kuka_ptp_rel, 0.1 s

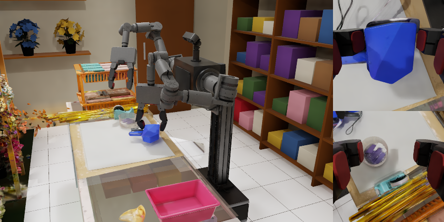R joints -96 -51 -80 93 -15 70 -55, 520 -274 266, 25 44 -86, 86 -50 0, 106. L joints -10 105 -22 -74 -96 107 25, 398 58 76, -2 -8 -100, -87 49 -2, 84. Torso joints 572. Base. Head 0 50. Camera 909 1748 832, -32 -88 -34, -94 34 0

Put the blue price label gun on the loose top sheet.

L: PTP_REL {A1 0.12, A2 -0.37, A3 0.54, A4 -0.39, A5 -0.15, A6 -0.80, A7 0.05}
L: GRIP(66.0)
